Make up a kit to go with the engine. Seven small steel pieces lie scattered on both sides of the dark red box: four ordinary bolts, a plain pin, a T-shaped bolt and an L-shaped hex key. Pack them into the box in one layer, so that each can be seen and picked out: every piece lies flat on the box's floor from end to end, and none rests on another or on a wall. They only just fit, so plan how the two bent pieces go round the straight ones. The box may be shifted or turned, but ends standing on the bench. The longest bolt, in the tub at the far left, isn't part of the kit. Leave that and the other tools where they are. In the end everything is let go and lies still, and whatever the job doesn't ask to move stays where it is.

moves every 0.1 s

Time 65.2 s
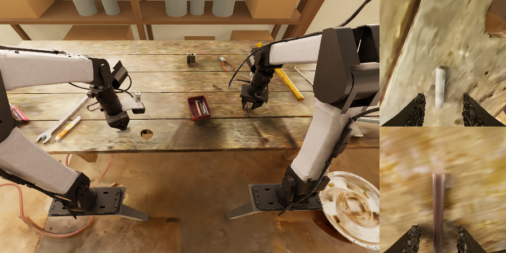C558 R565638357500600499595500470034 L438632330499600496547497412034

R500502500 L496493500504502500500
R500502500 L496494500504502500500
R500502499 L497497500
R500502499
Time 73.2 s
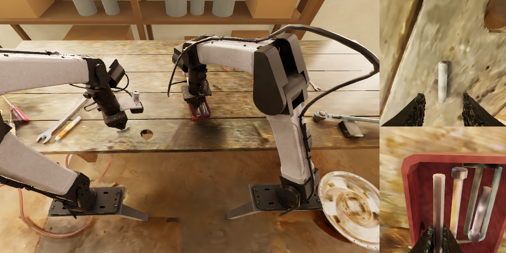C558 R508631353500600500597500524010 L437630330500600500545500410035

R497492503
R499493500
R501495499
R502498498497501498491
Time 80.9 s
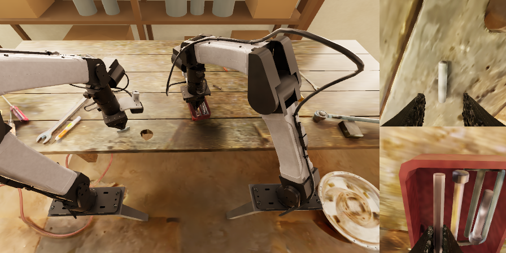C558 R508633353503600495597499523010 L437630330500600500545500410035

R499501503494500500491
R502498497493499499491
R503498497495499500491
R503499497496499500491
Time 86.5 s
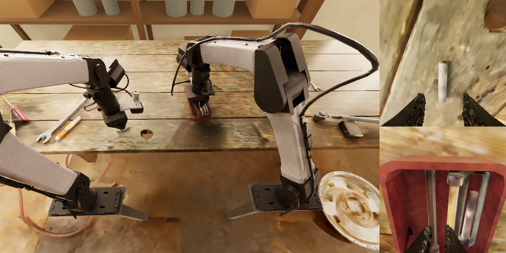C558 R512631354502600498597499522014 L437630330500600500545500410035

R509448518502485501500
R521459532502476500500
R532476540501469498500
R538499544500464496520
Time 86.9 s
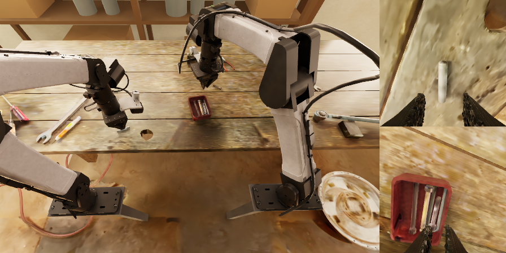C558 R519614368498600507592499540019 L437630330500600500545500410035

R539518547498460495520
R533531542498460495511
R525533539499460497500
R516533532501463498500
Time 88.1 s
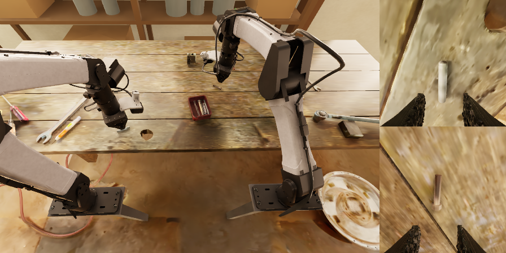C558 R538625387500600509547492588034 L437630330500600500545500410035

R489522505499498503500
R489522506499499503500
R490520503498499503500
R491514501498499503500
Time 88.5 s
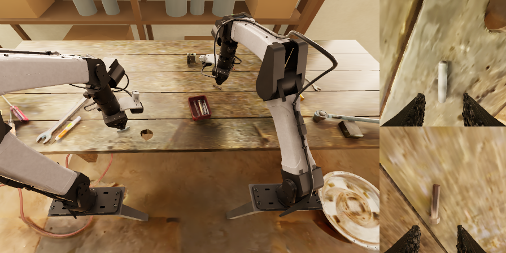C558 R537630388500600507546494588034 L437630330500600500545500410035

R492504500
R494496501
R497495501
R499495501
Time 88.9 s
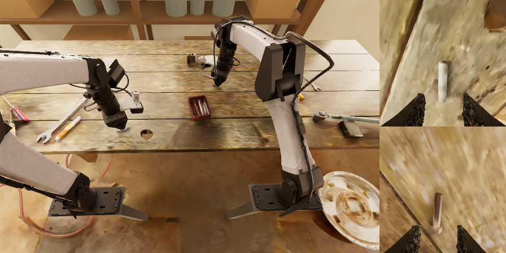C558 R536631389497600507546495588034 L437630330500600500545500410035

R500495501
R500495501
R500495501
R500495501
R500496500
R501498499
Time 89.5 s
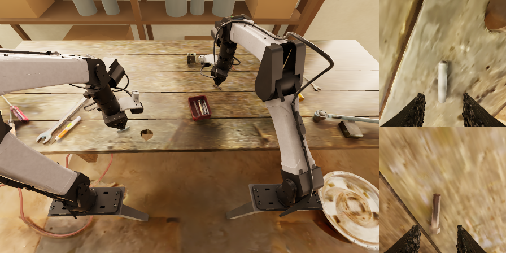C558 R536631389497600508546494588034 L437630330500600500545500410035

R501498498
R501498499
R501498499
R501498499
R501498499
R501499499
R501499499
R501499499
R500502498499503500500
R500505498498506500500
R500510498497507499500
R500515497497509499500
R501521498496507499500
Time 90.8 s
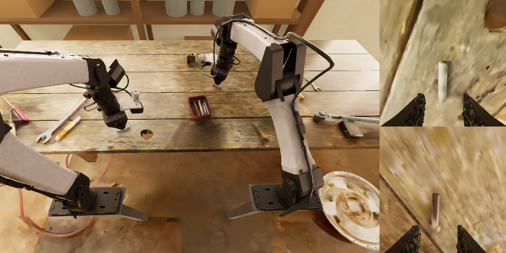C558 R536630389497600508550494587034 L437630330500600500545500410035

R501527497495506498500
R501529497495504498500
R501530497495503498500
R500527497495503498500
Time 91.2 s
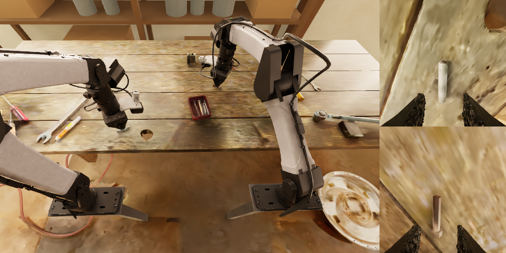C558 R536632389497600507551496586034 L437630330500600500545500410035

R500524498496503498500
R500523498496503499500
R500519499497503499500
R500516499498502499500
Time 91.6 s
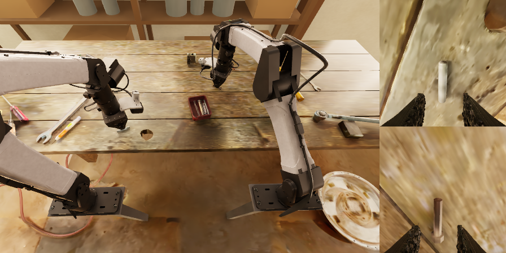C558 R536634389498600505551497586034 L437630330500600500545500410035

R500516499498502499500
R500516499498502499500
R500516499498502499500
R500514500
R500509500
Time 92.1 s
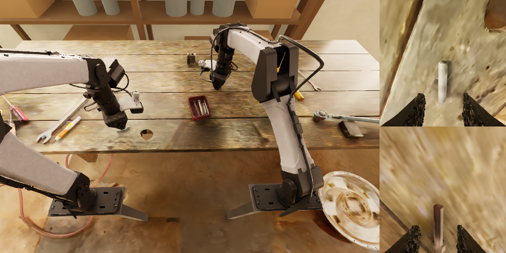C558 R536638388499600503553498585034 L437630330500600500545500410035

R500504500
hold
hold
R500500499500500500466
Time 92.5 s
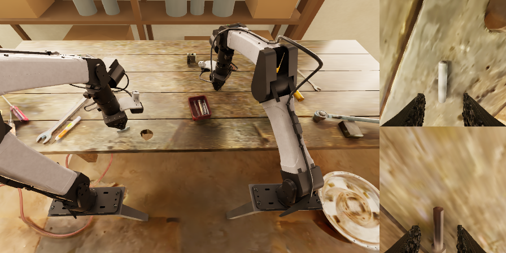C558 R536638388498600503553499585024 L437630330500600500545500410035

R500500499500500500466
R501500501500500499486
R502500501501500499490
R502500501501500499490
R502500502501500499490
R502492501502500500490
R502483501503500500490
R500463499505505502490
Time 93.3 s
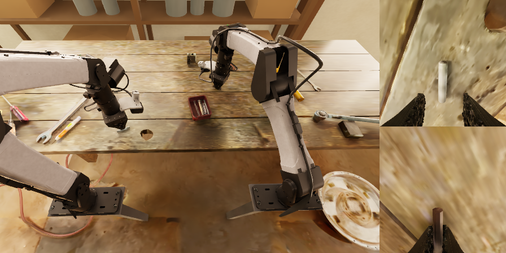C558 R535638388498600502554499584010 L437630330500600500545500410035

R498444498508509503490
R483432480503521504490
R468422462499531505490
R453431442495538505490
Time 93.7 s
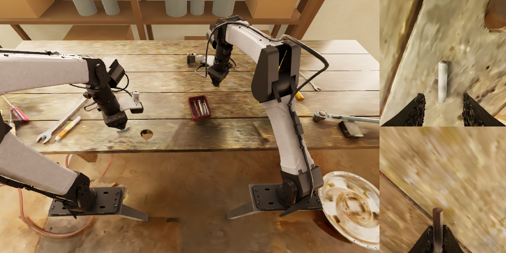C558 R530630383497600503569500572010 L437630330500600500545500410035

R446445429493541506490
R451465428493540507490
R458480436495540508490
R467495459500538509490
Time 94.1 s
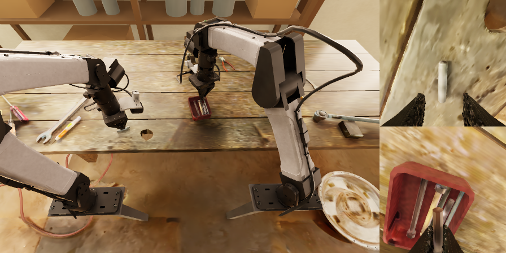C558 R514626359497600493589506545010 L437630330500600500545500410035

R472503479504536510490
R480503498507526510490
R485501508508517509490
R488491512509509509490
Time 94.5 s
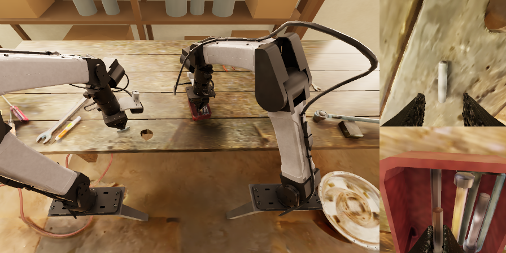C558 R511635353495600493597507522010 L437630330500600500545500410035

R491485512508505508490
R491484510507502507490
R492484510506501506490
R493484508506500506490
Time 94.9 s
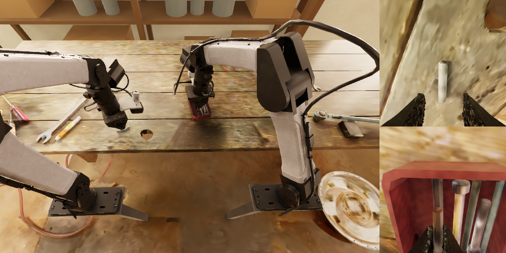C558 R510635355492600496598508519010 L437630330500600500545500410035

R495484506505500505490
R497484503504500504490
R497484503503500504490
R497485503503500503490
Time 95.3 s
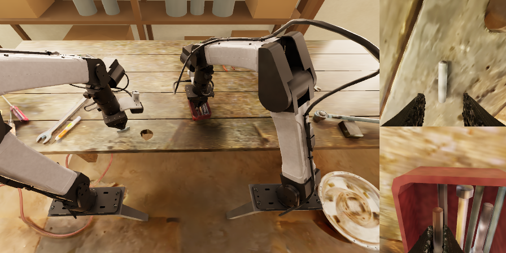C558 R509634355490600498598510519010 L437630330500600500545500410035

R498487502502500502490
R499491502
R500496501
hold
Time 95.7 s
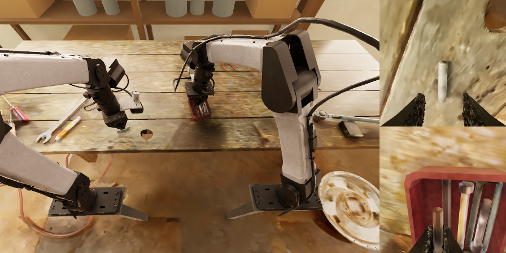C558 R508631356488599500597512519010 L437630330500600500545500410035

hold
hold
hold
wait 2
R501501499
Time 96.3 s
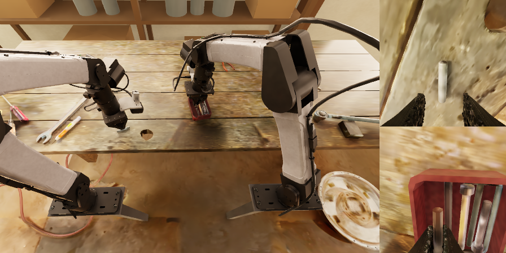C558 R508631356488599501597512519010 L437630330500600500545500410035

R501501498
R501502498
R502503498
R502503499
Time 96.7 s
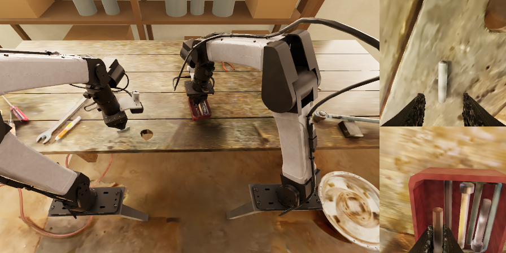C558 R508630356488599500597512519010 L437630330500600500545500410035

R501503499
R501505503500498500490
R500508507500497500490
R498511509500497500490
R496513511500497500490
R498517508
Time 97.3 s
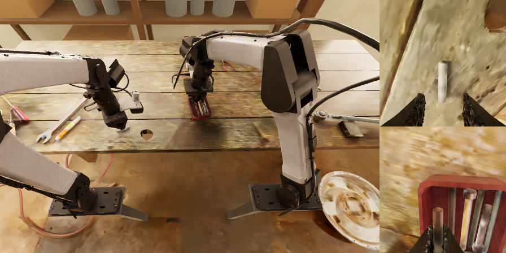C558 R507629358486599503597513521010 L437630330500600500545500410035

R499522506498498498490
R498522506497498498490
R497520507
R498519507
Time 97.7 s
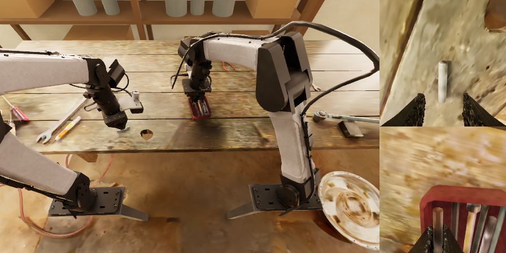C558 R505631360486599502597513522010 L437630330500600500545500410035

R500519505498499498490
R501518504498499498490
R502518503498499498490
R502517503498499498490
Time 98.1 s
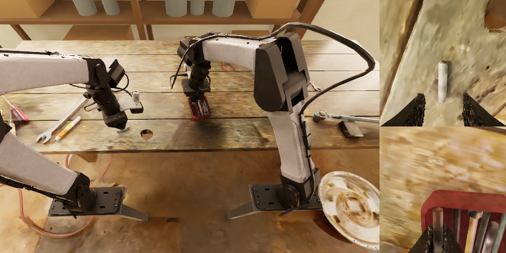C558 R505631360486599502597513522010 L437630330500600500545500410035

R502517503498499498490
R502517503498499498490
R503517502498499498490
R503515502
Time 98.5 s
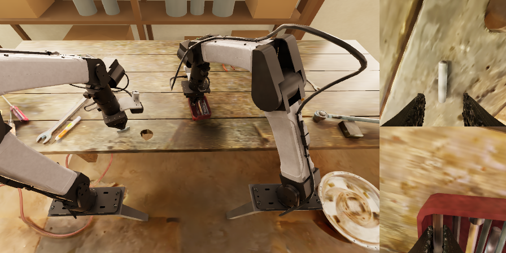C558 R505634360487599501597512522010 L437630330500600500545500410035

R502508502
R501503503
R499500502
R499500502
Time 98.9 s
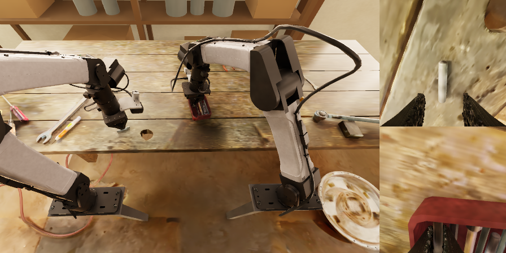C558 R506636360488599500597511522010 L437630330500600500545500410035

R499500502
R499500502
R499500501500500500514 L499503500
R500500501500500500506 L499506500
R500497501 L498511500
R500494501 L498517500500501500500
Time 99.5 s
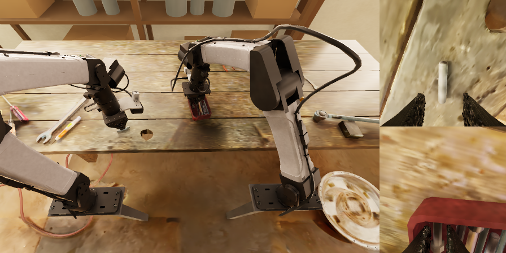C558 R506636361488599500597511522016 L437631330500600500545500411035

R500489500 L498520500
R501485499 L499520502
R502476497 L500516503
R503468495 L500514504
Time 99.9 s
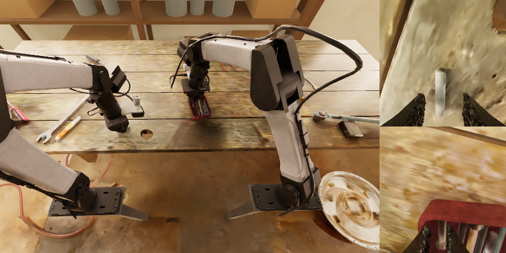C558 R504632363487599502597513523016 L437636329499600498545499411035

R516459490 L500511503
R528454485497501497500 L500509503
R550456477496503495500 L500507502
R563452473498504496500 L499506501
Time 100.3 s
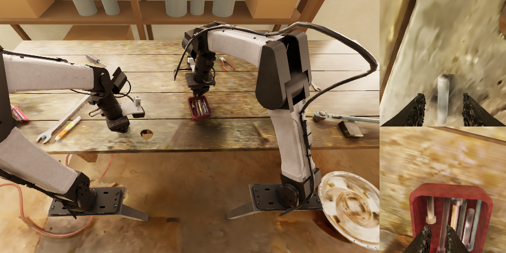C558 R509626362488599500597512521016 L437637330500600499545500411035

R571456468499505496518 L499505500
R572462469499505495518 L499505499
R570471470499506494511 L499504500
R570476469499507494500 L500503500
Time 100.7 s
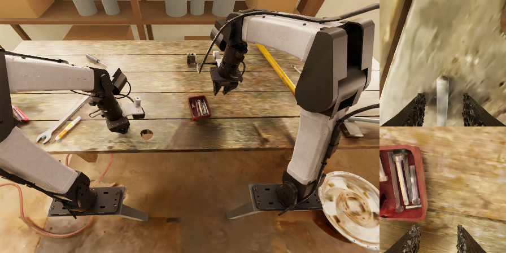C558 R533615355491600501599509512034 L437638330500600499544500410035

R571479467498509494500
R571477467498510494500
R566478469498510494500
R561481469498510494500
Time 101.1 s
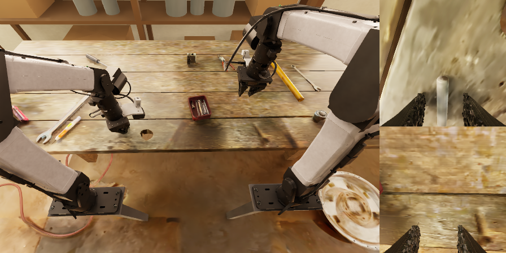C558 R552611350494600502600506500034 L437638330500600499544500410035

R551485469497508495500
R544486470496508495500
R535488473496506496500
R529490474497505496500
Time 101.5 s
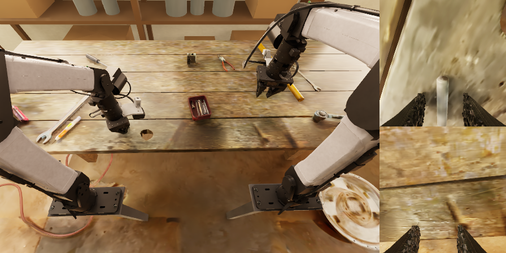C558 R567608347497600502599504489034 L437638330500600499544500410035

R520491476497503497500
R513492478497502497500
R507492481497500498500
R505493482497500498500
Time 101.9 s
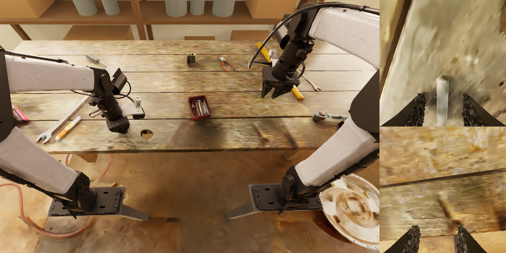C558 R571607345498600501599502486034 L437638330500600499544500410035

R504493482497500498500
R504493483498500498500
R504493483498500498500
R503493485
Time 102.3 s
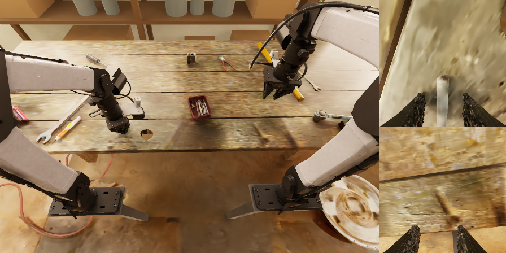C558 R571606343499600500599501486034 L437638330500600499544500410035

R502496490
R501499494
R501502498
hold
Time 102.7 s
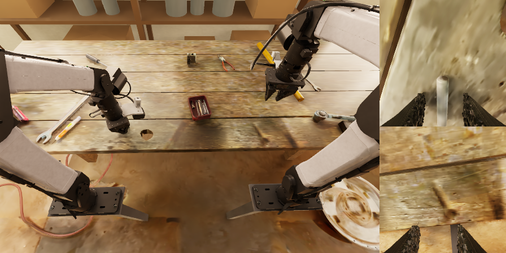C558 R572605340500600499599500486034 L437638330500600499544500410035

hold
hold
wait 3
L500501500500500500465
L500501500500500500465
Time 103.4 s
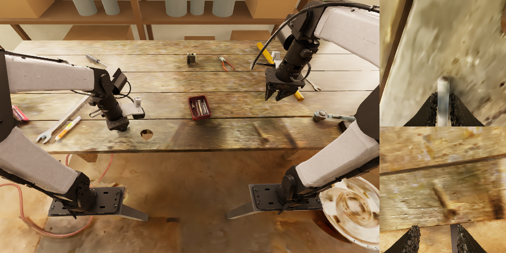C558 R572605340500600499599500486034 L437638330500600500544500410011

L500501500499500500486
L499501498499500500493
L500501498499500500493
L499501498499500500493
L499494498
L500486498
L506471500499491500493
L513455503500482501493
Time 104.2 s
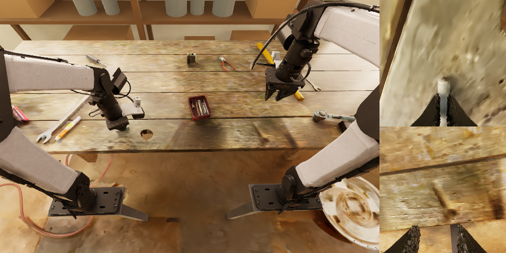C558 R572605340500600499599500486034 L437638330499600499544499410008

L533446511502474501493
L551444514504470502493
L562453512503467502493
L563466511500464503493
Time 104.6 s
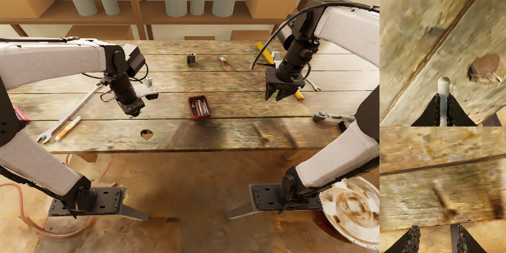C558 R572605340500600499599500486034 L455622337500600505563504423008

L561479510497460504493
L560484511498457505493
L562486512499455505493
L563487513500454505493
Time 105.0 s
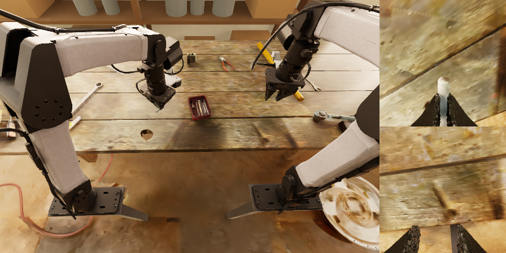C558 R572605340500600499599500486034 L475620342497600503583504444008

L562492512500453506493
L560496511499452506493
L552502507498454507493
L544506503499456506493
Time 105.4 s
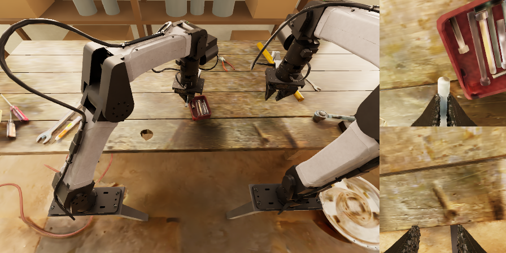C558 R572605341500600499599500486034 L502621352496600503599505485008

L520503493498467506493
L500498486497478506493
L488492483496487507493
L490489489498492505493
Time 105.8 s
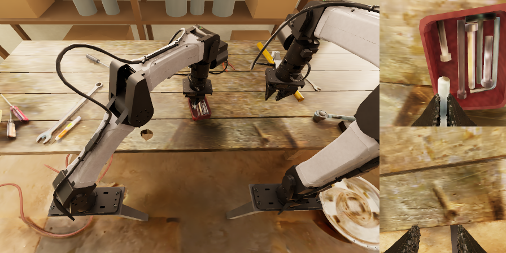C558 R572605341500600499599500486034 L506624351493600500600507505008

L492489492499495503493
L494489493499496503493
L494490494499497503493
L494490494499499503493
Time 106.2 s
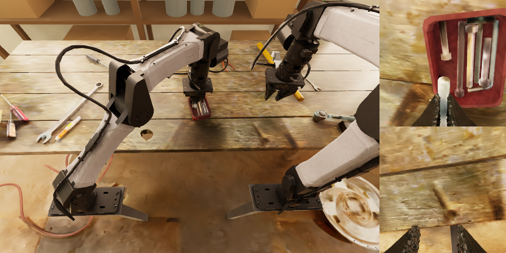C558 R572605341500600499599500486034 L507622352494600502599506509008

L492495491497500504493
L490499489496500505493
L490499489496501505493
L490499489495501505493
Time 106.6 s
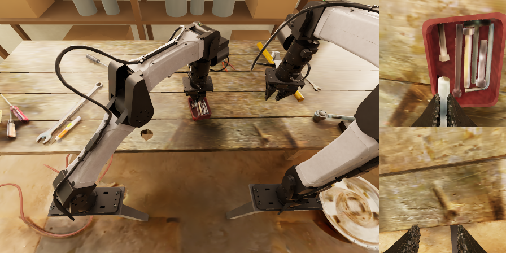C558 R572605341500600499599500486034 L507622352494600503599506510008

L490499489495501505493
L489499490495501505493
L489499490495501505493
L489499490495501505493
L489499490495500505493
L489499490495500505493
L489499490495500505493
L489499490495500505493
L489499490495500505493
L489499490495500505493
L489499490495500505493
L490499490495500505493
L489499490495500505493
L489499490495500505493
L490502488496499503493
L491504487497498501493
L495506488497495500493
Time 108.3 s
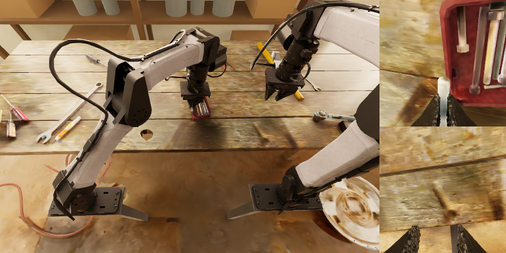C558 R572605341500600499599500486034 L502625347486599496599514509008

L509502499501492494493
L519500507503491492493
L520503506501491493493
L519503507501492493493
